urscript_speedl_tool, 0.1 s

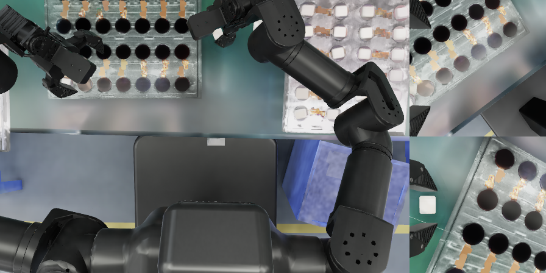R 29 1033 184, -23 97 -10, -40 0 92, 50. L -283 942 68, 20 97 -15, -59 -1 -81, 108. Camera 1070, 0 100 -10, 100 0 0

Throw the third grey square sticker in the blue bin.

speedl(in_tool([-0.021, 0.001, 0.057, 0.00, 0.00, 0.00]), a=5) # right
rq_move(139) # right
speedl(in_tool([0.000, 0.000, 0.000, 0.00, 0.00, 0.00]), a=5) # left
rq_move(1) # left
